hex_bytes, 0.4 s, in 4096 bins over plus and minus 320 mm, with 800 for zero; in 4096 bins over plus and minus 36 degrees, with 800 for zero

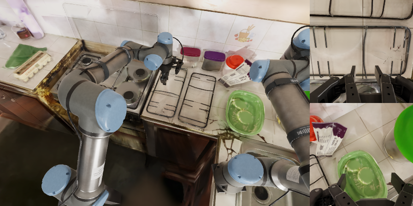R 573 640 548, 26 94 24, 69 0 -72, 87. L 48 809 698, 4 100 -2, -30 0 -95, 40. Camera 956, -2 83 55, 100 2 0

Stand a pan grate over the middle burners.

8008008008008008000018197FFA288008008008C7
